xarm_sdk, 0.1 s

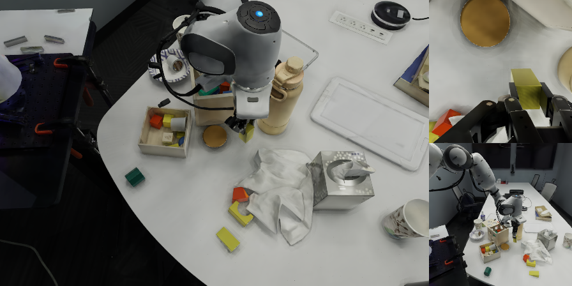R 641 -106 109, 4 0 -100, 77 63 3, 29. Camera 538 -476 745, 2 45 -89, 100 -5 0
arm.set_servo_cartesian([641.3, -106.2, 109.4, 178.1, 1.5, 129.3])
arm.set_gripper_position(275)

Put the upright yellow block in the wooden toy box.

arm.set_servo_cartesian([611.3, -86.2, 183.7, 180.1, 0.1, 124.7])
arm.set_gripper_position(4)
